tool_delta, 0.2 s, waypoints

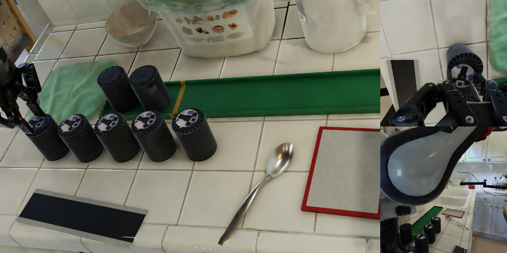R -515 604 695, 1 100 -1, 40 1 92, 38. Camera 708, -23 70 68, 95 31 0

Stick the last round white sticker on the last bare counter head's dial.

R504507504499502497462
